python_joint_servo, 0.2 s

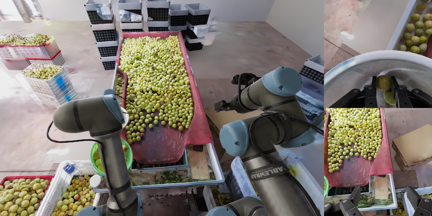R joints -73 -54 -111 -77 84 16, 377 -304 583, 49 2 -87, -1 -100 -3, 88. L joints -73 -130 -97 -26 102 -12, 709 382 144, 24 28 -93, 52 -85 -12, 30. Camera -81 -9 1083, 68 -2 -73, 0 -100 2
right.servo_j([-1.272, -0.947, -1.934, -1.345, 1.468, 0.278])
right.gripper.move(0.088)
left.servo_j([-1.281, -2.275, -1.687, -0.452, 1.784, -0.206])
left.gripper.move(0.030)

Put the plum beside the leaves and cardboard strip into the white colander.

right.servo_j([-1.248, -0.977, -1.946, -1.361, 1.419, 0.289])
right.gripper.move(0.053)
left.gripper.move(0.045)
